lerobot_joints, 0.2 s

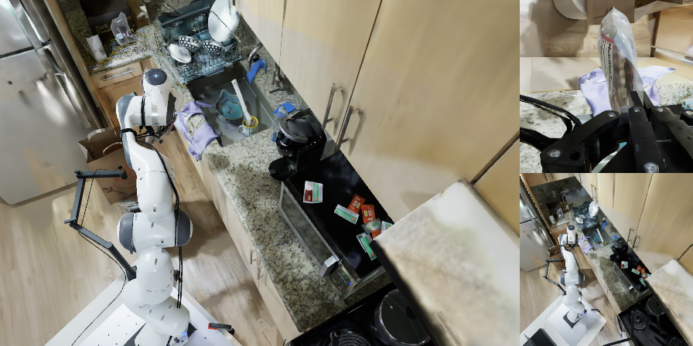R joints 11 17 38 -74 -3 106 64, 503 496 416, 11 32 -94, 26 90 34, 4. Camera -18 -451 1654, 40 33 -85, 66 -75 2
{"j1.pos": 11.1, "j2.pos": 17.1, "j3.pos": 38.2, "j4.pos": -73.8, "j5.pos": -2.9, "j6.pos": 106.1, "j7.pos": 64.0, "grip.pos": 4}

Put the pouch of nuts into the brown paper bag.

{"j1.pos": 27.0, "j2.pos": 24.7, "j3.pos": 34.7, "j4.pos": -65.6, "j5.pos": -7.9, "j6.pos": 108.2, "j7.pos": 76.6, "grip.pos": 1}
